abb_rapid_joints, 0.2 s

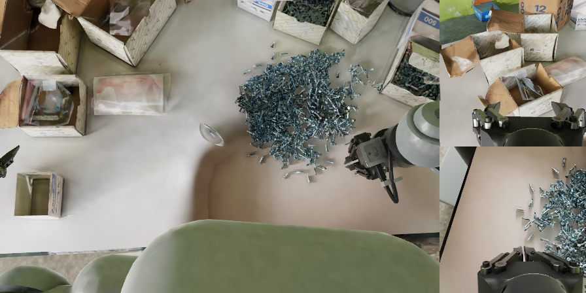R joints 44 8 -100 125 2 -18 -63, 299 -270 74, 1 13 -99, 91 42 6, 7. L joints 98 -67 -90 -115 -5 29 72, 288 464 145, 75 -28 -61, -37 -93 -3, 89. Camera 107 -3 1021, 22 2 -98, 7 -100 0
T_ROB_R: MoveAbsJ [43.8,8.2,-99.5,124.6,1.7,-18.0,-63.0], vmax, fine, tool0;
T_ROB_R: g_MoveTo 6.6;
T_ROB_L: MoveAbsJ [97.5,-67.5,-89.7,-114.9,-4.7,28.6,71.7], vmax, fine, tool0;
T_ROB_L: g_MoveTo 89.4;

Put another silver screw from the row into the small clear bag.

T_ROB_R: MoveAbsJ [43.3,3.5,-99.9,121.9,4.6,-19.6,-62.1], vmax, fine, tool0;
T_ROB_R: g_MoveTo 5.1;
